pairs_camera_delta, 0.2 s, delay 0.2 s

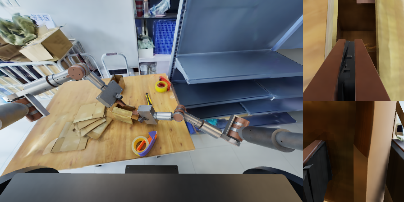R -109 90 658, -90 2 44, -34 -67 -66, 35. L -186 22 640, 55 64 54, -29 75 -59, 0. Base. Head 0 52. Camera 652, 0 -63 -78

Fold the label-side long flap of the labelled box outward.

R: position x=+1 y=+2 z=+2 rotation rx=-0.2 ry=+1.0 rz=-0.9 grip=-2 | L: position x=+7 y=-13 z=+20 rotation rx=+0.1 ry=+0.0 rz=-0.1 | base forward=+0 left=+0 turn_left=+0.0
